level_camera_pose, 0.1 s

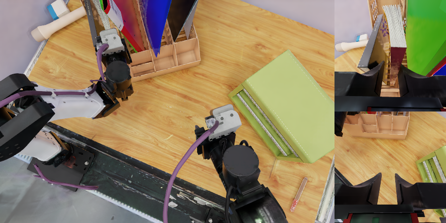R 99 561 54, -28 52 81, 95 0 32, 37. L -170 626 328, -26 7 96, 96 1 26, 32. Camera 749, 0 99 16, 100 0 0
R525640263472552581595500532037 L457657332474507596596501526032

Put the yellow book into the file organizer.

L457656325470508595595505530032
